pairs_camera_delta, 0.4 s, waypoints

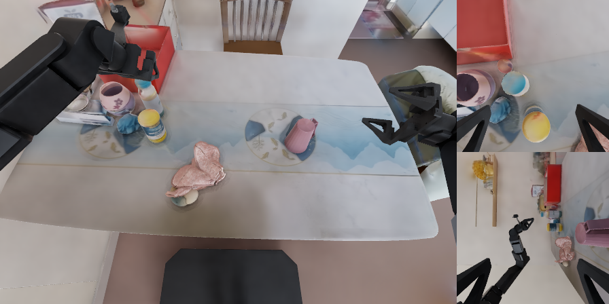R 359 -105 481, -90 -38 21, -1 50 86, 99. L -234 -209 528, 13 -4 99, 98 17 -12, 98. Base. Camera 573, 1 -50 -86

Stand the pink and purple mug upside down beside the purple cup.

R: position x=+0 y=+0 z=+0 grip=+1 | L: position x=-151 y=-39 z=+32 rotation rx=-6.8 ry=-7.7 rz=-10.8 grip=+2 | base forward=+0 left=+0 turn_left=+0.0
